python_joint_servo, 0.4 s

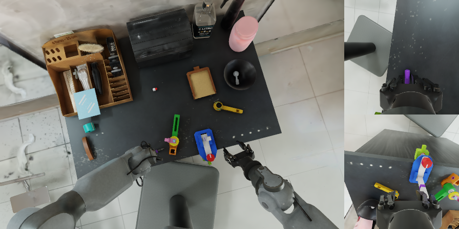R joints 98 46 -125 125 -38 32 -19, 450 -128 152, 45 27 -85, -52 85 -1, 60. L joints 97 60 -46 -122 74 -34 -10, 369 191 14, 5 -7 -100, 85 53 0, 23. Camera 421 114 1150, 12 1 -99, 14 -99 1
right.servo_j([1.711, 0.802, -2.188, 2.183, -0.670, 0.566, -0.330])
right.gripper.move(0.060)
left.servo_j([1.698, 1.052, -0.801, -2.121, 1.292, -0.589, -0.168])
left.gripper.move(0.023)

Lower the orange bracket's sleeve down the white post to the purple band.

left.servo_j([1.567, 0.742, -0.544, -2.228, 1.585, -0.259, -0.174])
